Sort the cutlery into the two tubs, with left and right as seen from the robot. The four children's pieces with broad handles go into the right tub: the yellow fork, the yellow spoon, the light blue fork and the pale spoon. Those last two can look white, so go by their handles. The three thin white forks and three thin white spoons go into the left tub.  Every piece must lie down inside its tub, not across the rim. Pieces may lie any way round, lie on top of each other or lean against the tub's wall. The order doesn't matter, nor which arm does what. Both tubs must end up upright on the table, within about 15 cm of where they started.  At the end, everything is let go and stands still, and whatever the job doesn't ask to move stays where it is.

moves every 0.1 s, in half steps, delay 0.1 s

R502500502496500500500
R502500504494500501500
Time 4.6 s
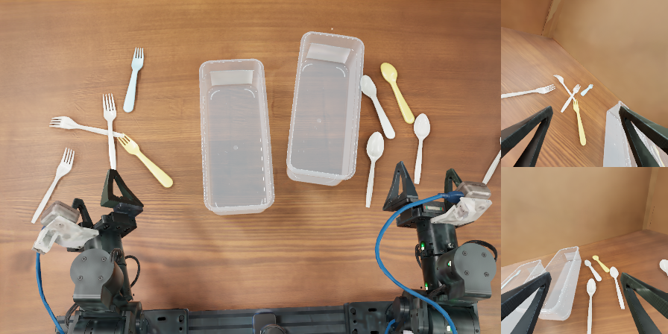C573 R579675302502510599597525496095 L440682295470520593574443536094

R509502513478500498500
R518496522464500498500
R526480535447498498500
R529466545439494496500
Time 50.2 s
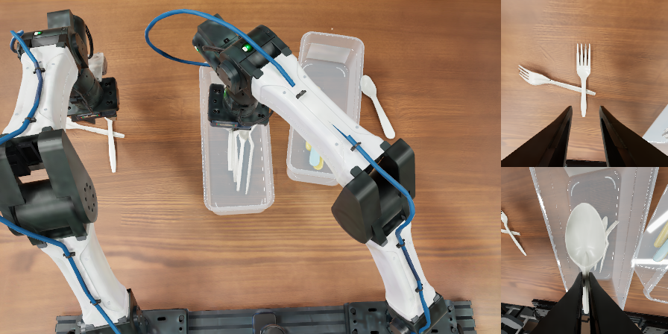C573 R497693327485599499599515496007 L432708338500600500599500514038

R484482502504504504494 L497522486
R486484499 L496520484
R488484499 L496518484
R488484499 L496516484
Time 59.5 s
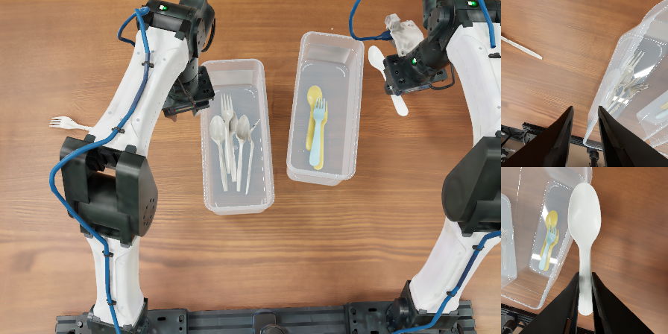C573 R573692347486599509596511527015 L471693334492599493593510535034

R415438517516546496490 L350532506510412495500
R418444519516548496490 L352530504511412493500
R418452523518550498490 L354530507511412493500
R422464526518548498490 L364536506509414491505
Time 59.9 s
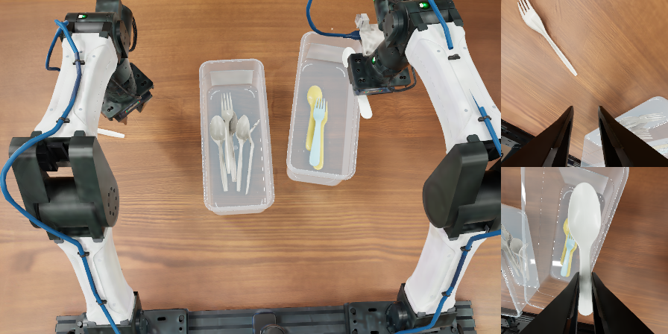C573 R557692345489599508599510510015 L444701337495600495567507574034

R426476526516546498490 L372548505505418491505
R444482524514540499490 L404564504501434490500
R460482524514532499490 L430564505503450492500
R481474526514522497490 L465546508505470493500
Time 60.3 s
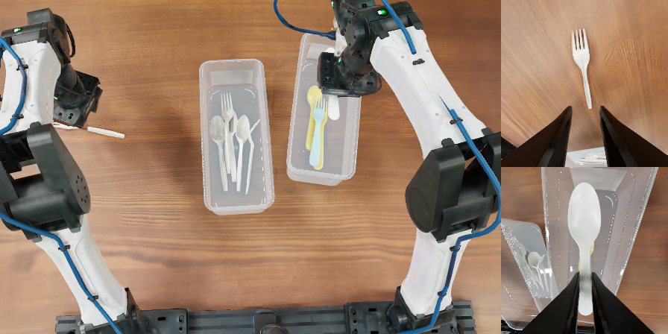C573 R546694346491599511599509493015 L423709338497600496532504595038

R492468523516516496490 L486536503503482494500
R495466525516510496490 L497532494499490494500
R494464523516506498490 L501530490497494494500
R494464521516504498490 L503524486497496494500
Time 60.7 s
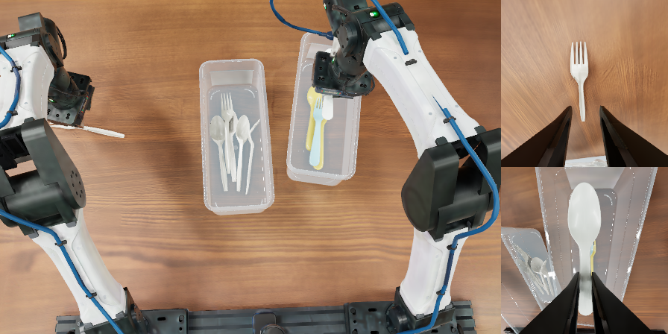C573 R545695346493599511599509486015 L420712340498600500523501597038

R494464521516502498490 L502520484497496494500
R496464519514502499490 L502518484495498494500
R497468514512502499490 L501516486497498494500
R499476510508502499490 L501516486497498494500
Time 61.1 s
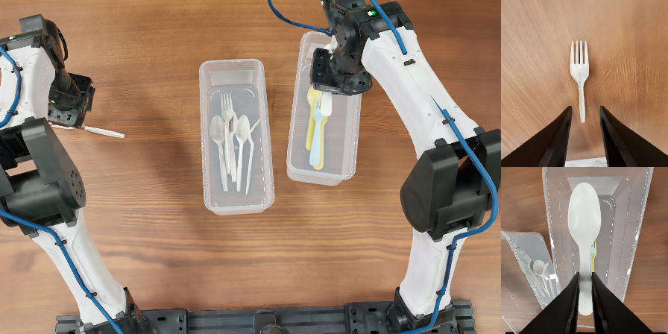C573 R544693348494599515599508485015 L420713340498600500523501597038

R500482504 L501514488
R500484502 L499506494
R500488498
R500490498
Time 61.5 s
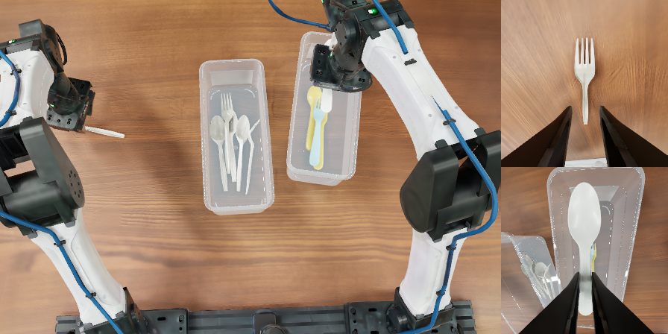C573 R544692349495598517599508485015 L420715339500600498522502598038

R500492498
hold
hold
hold
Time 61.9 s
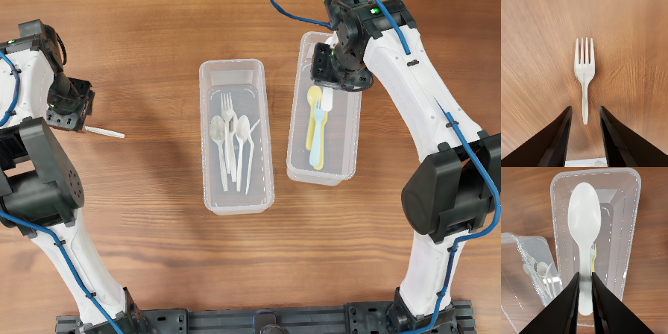C573 R544690349494598518598508485015 L420715339500600498522502598038

hold
R503532490 L502510496
R504562481 L501520494
R509600467494498499490 L503528490498498500500
R510628459488498497490 L503528492
R508626461488498497490 L501528494
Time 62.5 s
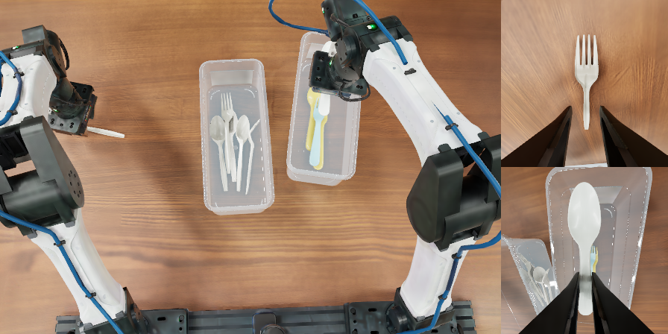C573 R544698349493597522598510485015 L420719338500600499522501598038

R504614465488496497490 L502528496
R503590472490496499490 L502526498498498500494
R503580472488496497490 L502524498498498500494
R503576472486496497490 L502516498500498500486
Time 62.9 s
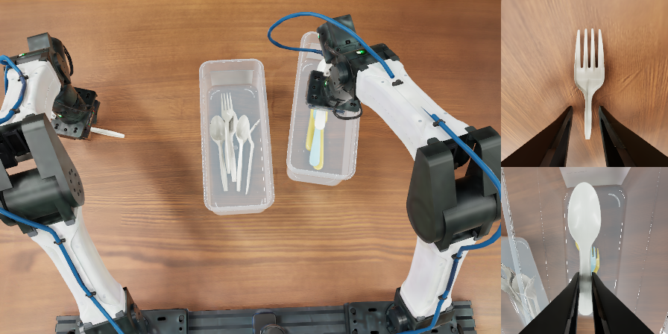C573 R544710348493597524598511486015 L420723337500600499522501598035

R503578472486496497490 L502512498498498500489
R505578471484498498490 L501512492496498500485
R505578467481498496490 L501510488494498501489
R505568469483498496520 L501510486494498501483
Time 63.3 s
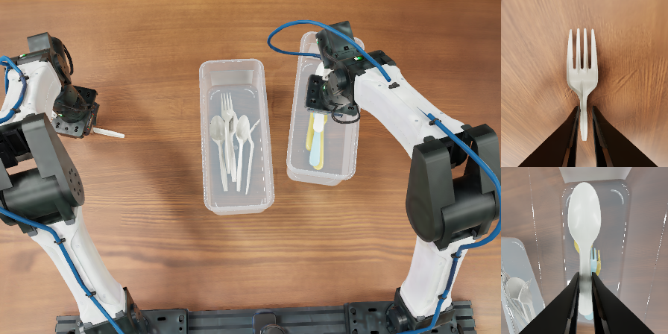C573 R544713348493597524598511486015 L421723339501600501522499598016

R505562471484496498520 L499510486494498501487
R503538486484498498515 L499504488492498501494
R498518500484498498500 L497496490492498501494
R497484506488498497500 L495466494494498503494
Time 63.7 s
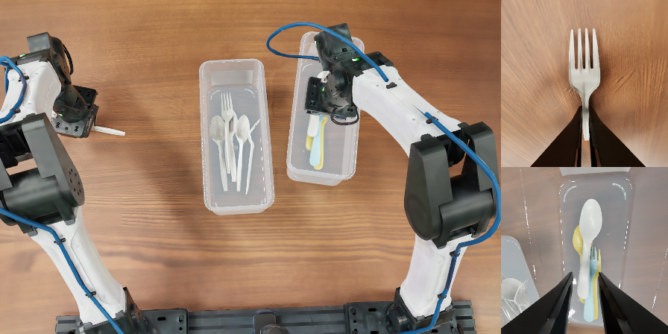C573 R544714347493597522598510486034 L421723339501600501522499598008

R495456509494498501500 L496436500
R498426502 L501388514504504504494
R500400498 L507348527513508507494
R511388493 L542326532517526506494
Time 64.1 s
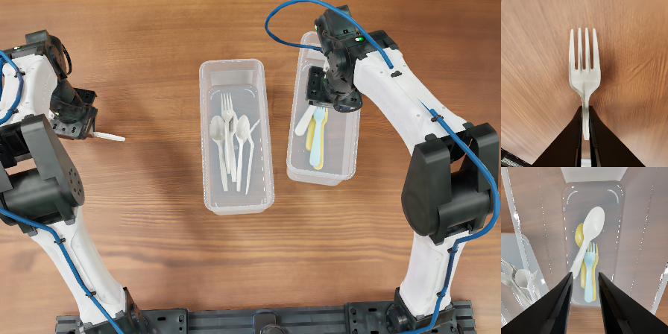C573 R544704346495599516599507485034 L422717334504599490522508597008

R525386487506498501500 L574312532523544506494
R550418463 L616334532526566503494
R571452448 L639366525526578499494
R595490428496498496500 L652408514522584496494
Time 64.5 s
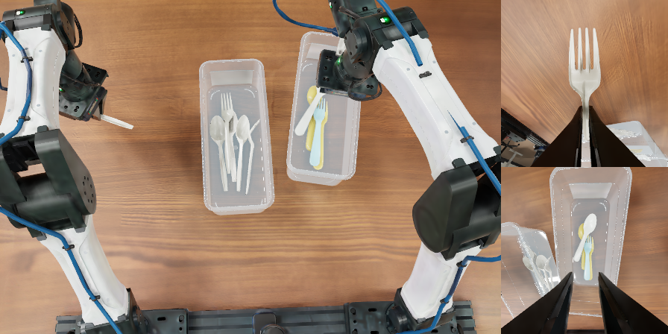C573 R547685343494598520599509486034 L435697336503600491542507591008

R602516415489498495500 L656434510517586494494
R597528413489496495505 L657444504517588492494
R595528412489494495505 L659448499517588490494
R591524414492494497500 L661450501519588490494
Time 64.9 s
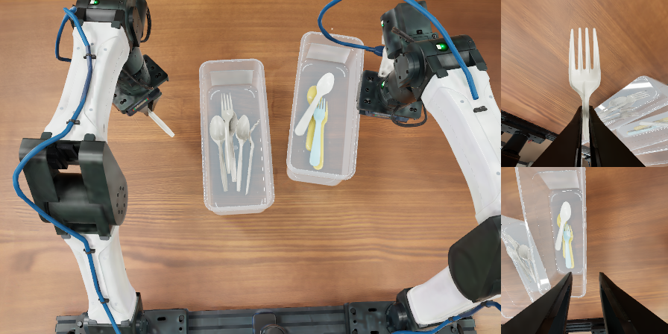C573 R563682330497598520598506484037 L460693336502600491577504563008

R586524419492492497500 L661450503521588488494
R568526435492492499500 L655460504519584488494
R551528448492492499500 L649478500515580488494
R528528465490492501500 L617492500509566491494
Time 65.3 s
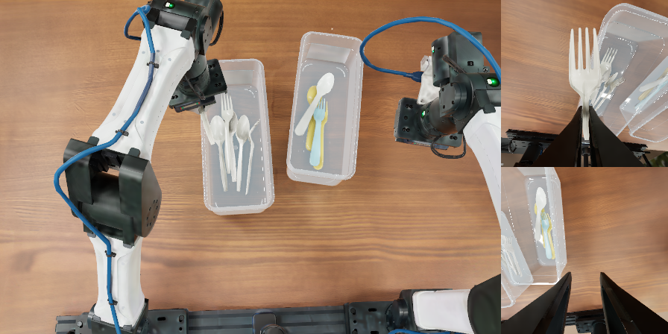C573 R577682319500598520599504483038 L486690335504600497597497524008

R516528476490494501500 L591496500507552493494
R506528483490494503500 L555486504507534493494
R504530483490496503500 L533478507507520493494
R504528485490498503500 L521476508507512493494
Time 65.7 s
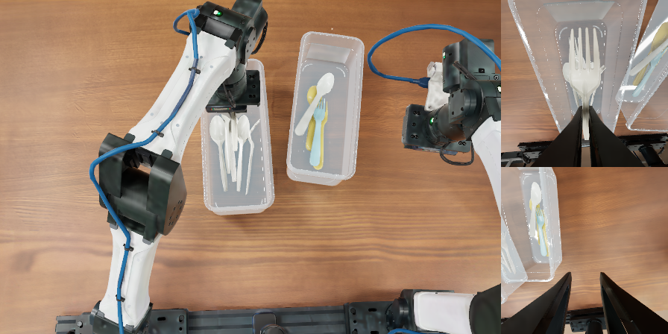C573 R579682317500598520599502486038 L499693334505600496600495499008

R504528485490500503500 L517476506508508495494
R504526485492500505500 L515478506506506495494
R501522490492498505500 L513478507506506495494
R500514496 L515478506506506495494
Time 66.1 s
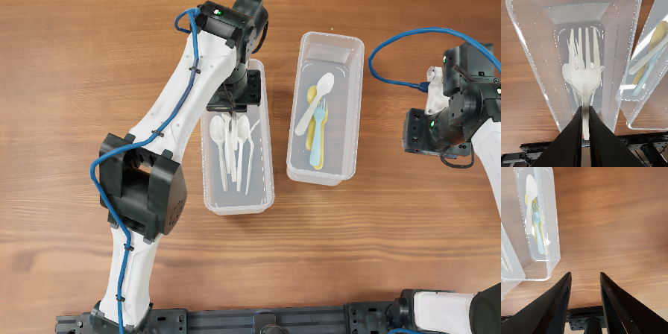C573 R580684315500598518599503486038 L499692335506600496600494497008

R498508500 L513482505506504495494
R500508500 L510488501
R500508500 L508492497
R500508500 L504492500
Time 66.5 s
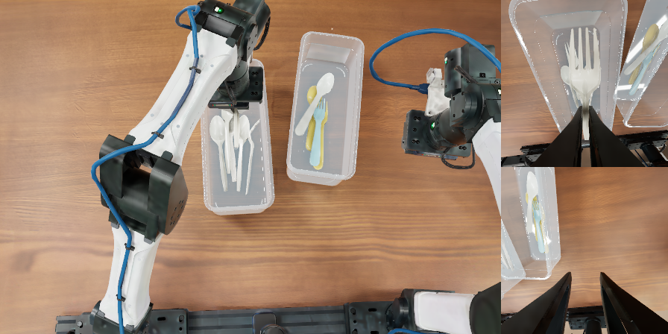C573 R580684315498598517599504487038 L500691335507600498600493495008

R500506500 L502494500
R500504500 L500494502
L500494500
L500494500
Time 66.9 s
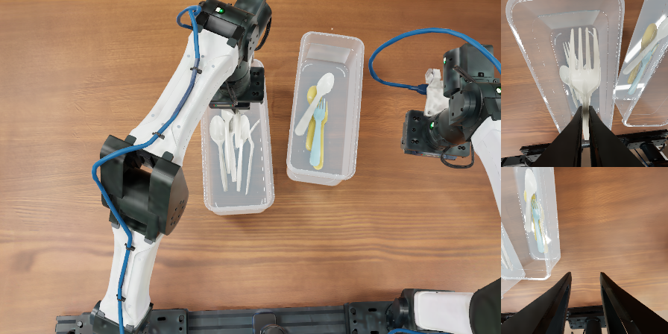C573 R580685315498599516599504487038 L500691335507600498600493495008

L500494500
L500494500
L500496500
L500496500
L500496500
L498496498
L498532496
L495570492
L492608483
L491628475492500503494
L492604477492500503494
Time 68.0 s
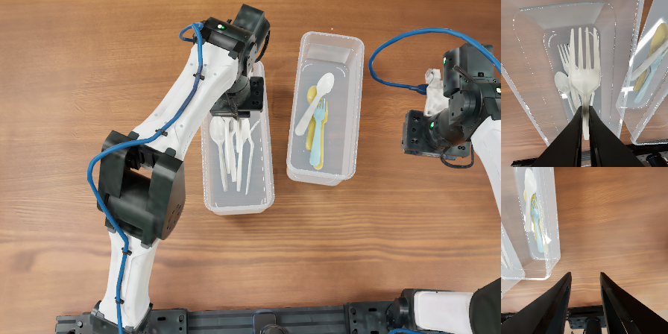C573 R580685315498599516599504487038 L501702336509600501599491495008

L494578477494500503494
L496556484
L494552483494500503494
L494544485494500503494
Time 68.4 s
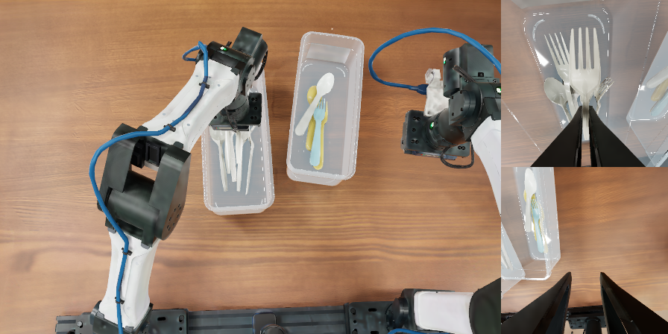C573 R580685315498599516599504487038 L501713335509600501599491495008

L492542485492500503494
L492536485492500505528
L492534485492500505528
L492534485492500505518
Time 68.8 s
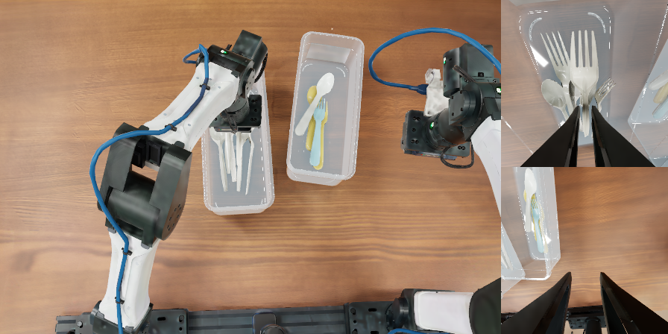C573 R580685315498599516599504487038 L501714335509600501599491494025

L492534485492500505500
L492534485492500505500
L492534485492500505500
L495514492492500503500
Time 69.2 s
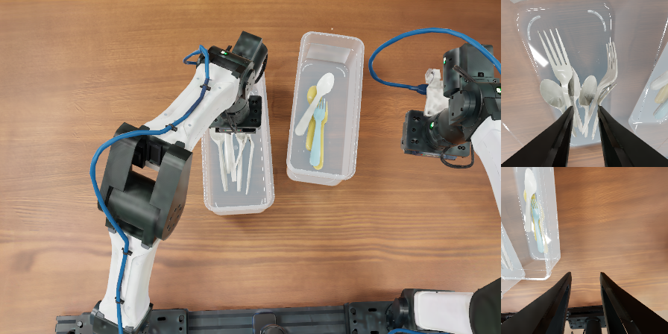C573 R580685315498599516599504487038 L501715334509600501599491494034

L500492502494500503500
L501456506
L506422515
L508386519506500497500
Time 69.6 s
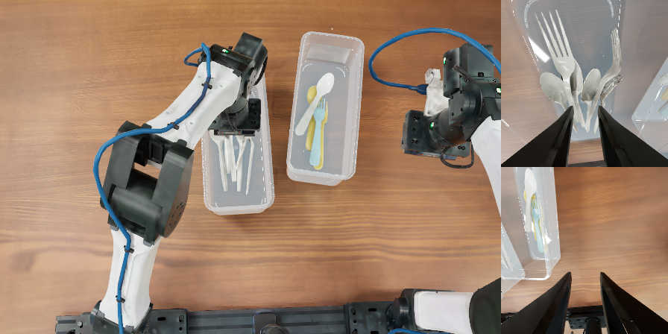C573 R580685315498599516599504487038 L500713332506600496600494495034

L508362519508500497500
L504360522512500495500
L500374518514500495500
L470414501512500499500
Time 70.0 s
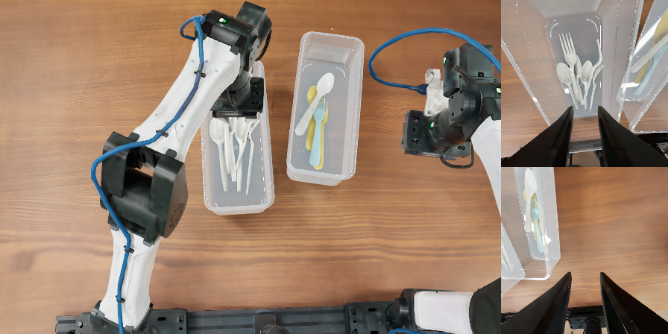C573 R580685315498599516599504487038 L500694333506600495600494495034

L443442490512500501500
L398460469514500503500
L365462462519498504500
L344462454521500506500
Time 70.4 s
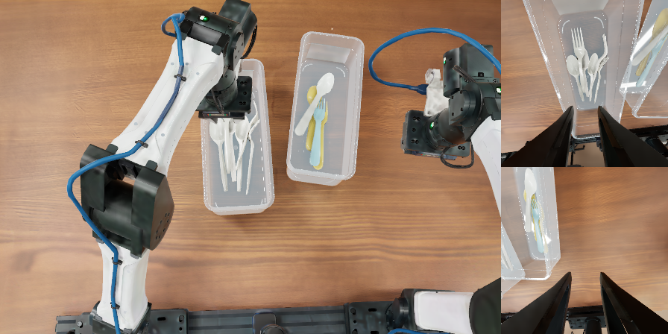C573 R580685315498599516599504487038 L492689329507600497600493495034

L342468452521502508500
L344476448519506510505
L343482446517506512505
L352482447517508512500
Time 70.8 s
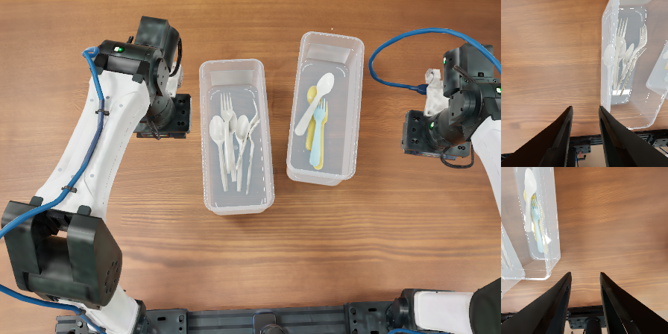C573 R580685315498599516599504487038 L467686320505600506600495498037

L358484451517508512500
L387484460513510511500
L412486467511512509500
L450488481509512507500
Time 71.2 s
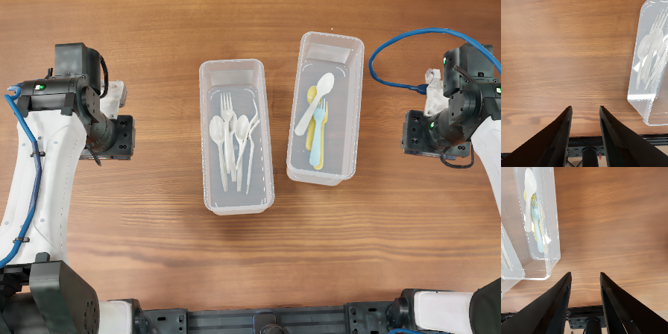C573 R580685315498599516599504487038 L445685313501599512600499499038

L471488489507508505500
L485488496507506505500
L488488497506502503500
L489486495504500504500
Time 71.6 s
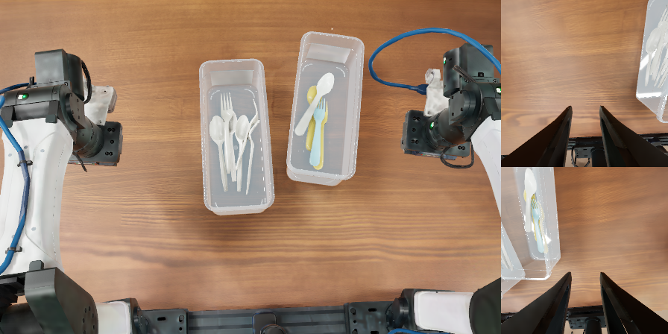C573 R580685315498599516599504487038 L442686311501599513600500494038

L489486495
L490486497504500504500
L492488497
L494492497
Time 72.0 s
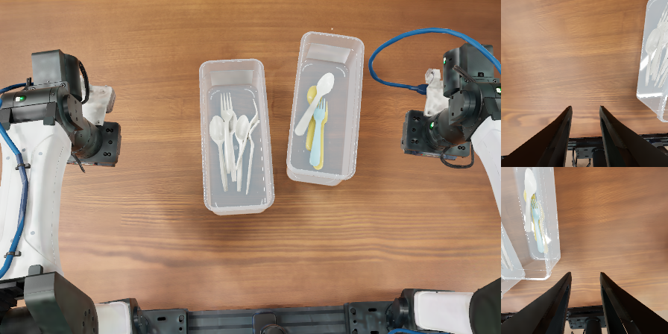C573 R580685315498599516599504487038 L441685311500599515600501494038

L496496498
hold
hold
hold
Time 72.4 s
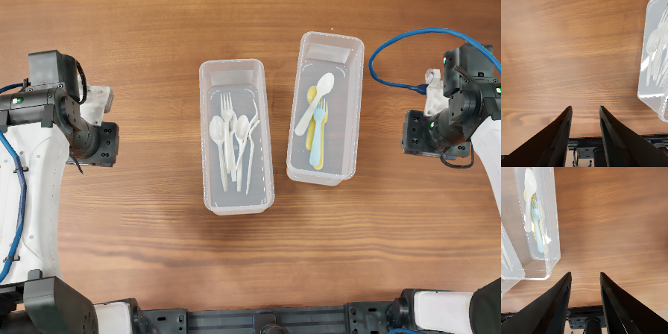C573 R580685315498599516599504487038 L440684311499599516600502494038

hold
hold
hold
hold
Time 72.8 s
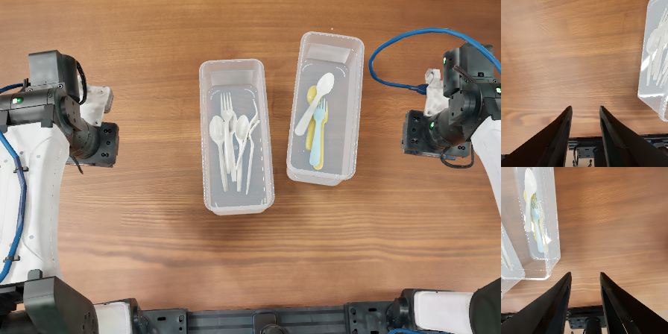C573 R580685315498599516599504487038 L440684311499599515600502494038

hold
hold
hold
hold
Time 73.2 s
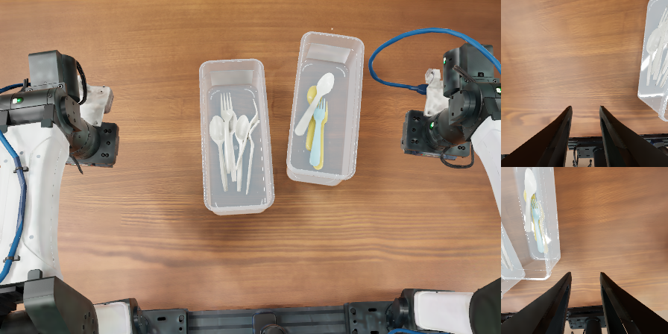C573 R580685315498599516599504487038 L440684311499599515600502494038

hold
hold
hold
hold
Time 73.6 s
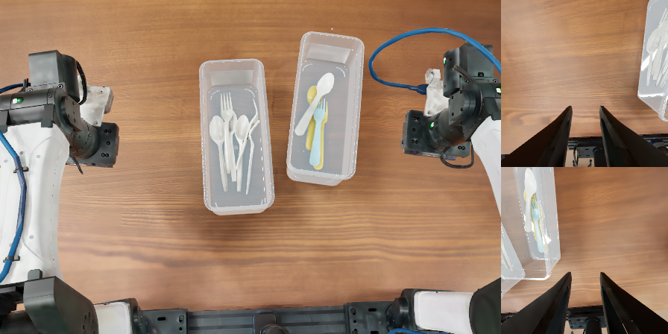C573 R580685315498599516599504487038 L440684311499599515600502494038

done
